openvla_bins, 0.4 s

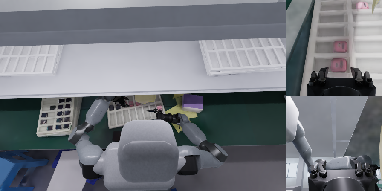R 32 142 1092, -90 -15 -41, -2 -92 39, 66. L -130 66 1369, 47 25 85, 21 90 -38, 61. Camera 1343, -2 -39 -92

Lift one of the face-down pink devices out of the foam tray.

128 128 128 128 128 128 188 138 128 139 128 128 128 171
